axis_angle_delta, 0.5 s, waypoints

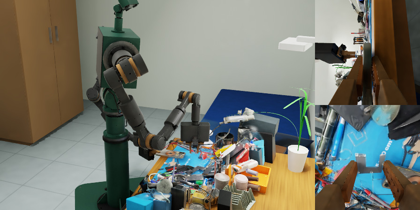R 370 -227 75, -1 -1 -100, -97 23 1, 29. L 214 -89 10, 43 -90 0, 0 0 -100, 8. Base. Head -30 60. Camera -169 -1791 922, 20 92 -34, 98 -22 0

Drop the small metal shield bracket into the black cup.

right position: 4.1 5.8 3.8; rotation: 0.00 -0.02 -1.00 33.5; gripper: 1.8
left position: 0.0 0.0 0.0; rotation: -0.75 -0.07 -0.65 0.1; gripper: 0.0
base: 0.0 0.0 0.0
head: 0.1 -0.1
